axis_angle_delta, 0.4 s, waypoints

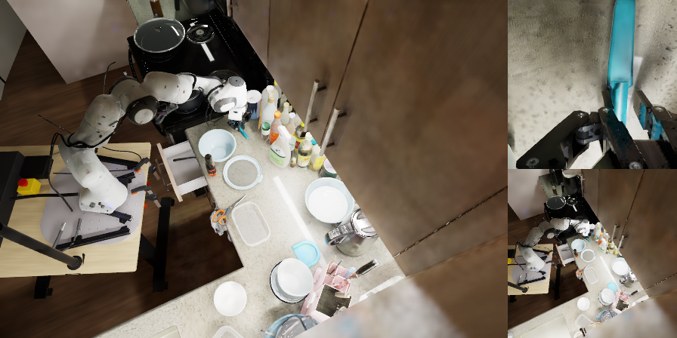R 631 329 15, 1 -1 -100, 86 52 0, 28. Camera 629 -678 1432, 3 47 -88, 100 -7 0

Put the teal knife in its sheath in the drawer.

position: -0.3 0.1 -0.2; rotation: 0.80 0.26 -0.54 1.1; gripper: 0.0
